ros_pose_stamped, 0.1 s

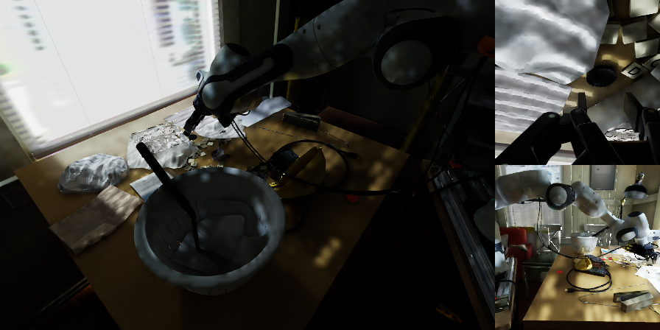R 872 -210 35, 55 -2 -83, 4 100 1, 42. Camera 474 476 520, 20 -74 -65, -96 -26 0
pose: {position: {x: 0.8718, y: -0.2104, z: 0.0347}, orientation: {x: 0.022, y: 0.957, z: -0.002, w: 0.288}}
gripper: {position: 0.0417}

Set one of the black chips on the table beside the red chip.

pose: {position: {x: 0.8796, y: -0.2109, z: 0.0201}, orientation: {x: 0.000, y: 0.957, z: -0.001, w: 0.289}}
gripper: {position: 0.0411}
